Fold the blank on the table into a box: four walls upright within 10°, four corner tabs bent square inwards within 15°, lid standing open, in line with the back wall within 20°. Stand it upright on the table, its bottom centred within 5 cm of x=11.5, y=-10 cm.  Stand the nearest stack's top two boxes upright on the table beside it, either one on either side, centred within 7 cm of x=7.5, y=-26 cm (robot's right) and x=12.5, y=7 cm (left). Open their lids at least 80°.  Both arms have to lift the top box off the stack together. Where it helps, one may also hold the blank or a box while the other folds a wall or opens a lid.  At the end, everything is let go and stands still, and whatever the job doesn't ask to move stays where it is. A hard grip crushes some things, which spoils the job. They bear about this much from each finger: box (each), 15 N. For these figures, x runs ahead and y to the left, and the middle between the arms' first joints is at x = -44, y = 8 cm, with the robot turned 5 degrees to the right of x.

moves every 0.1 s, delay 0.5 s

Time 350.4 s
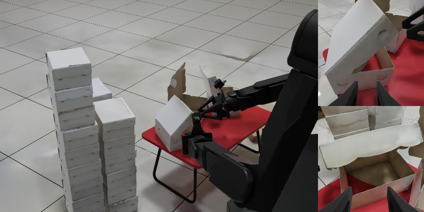C529 R535692575405529489490505599041e653651590 L526699548480528594598502521021e550658432

R495506504503490496500 L511502505
R493505510504491496500 L510502505
R490501512504492497500 L510501505
R491503507504490497500 L510502505
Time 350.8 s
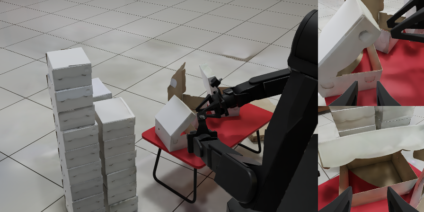C529 R534693576407532480480504598041e649648593 L530699551480528594598501520021e553660434

R492504506504491497500 L508502504
R492503504503496498500 L505502502
R493502498 L503502500
R495503494 L502501500
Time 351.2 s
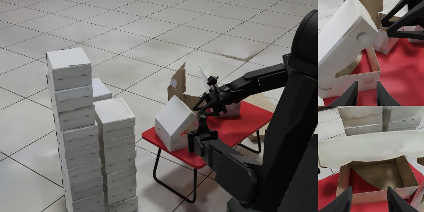C529 R532693576411535471470503595041e645644596 L530699551480528594598501520021e553660434

R496503494 L502501500
R496503495
R496501496
R497500499
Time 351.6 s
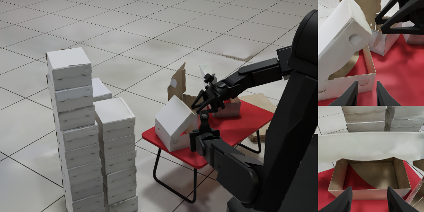C529 R531693580415539464461501592041e640639600 L532699552481528594598500520021e554661435

R498499501
hold
hold
hold
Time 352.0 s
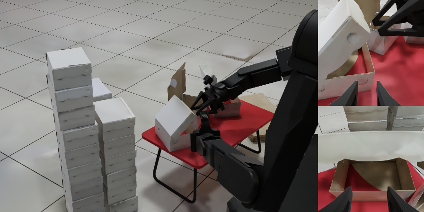C529 R531694579416539463460501592041e640640599 L533700552481528594598500519021e554661435

hold
hold
hold
R498501499 L496501510
